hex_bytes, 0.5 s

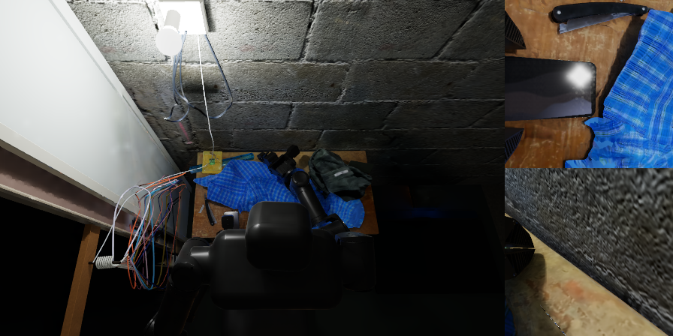R 33 1289 586, -48 68 56, 44 74 -51, 0. L -103 1289 202, -4 89 46, 100 0 8, 81. Camera 1306, -1 93 37, 100 1 0

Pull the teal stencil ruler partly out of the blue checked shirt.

69876D8B48027FE804FFFA0E5C76F58B79CD6EB44B
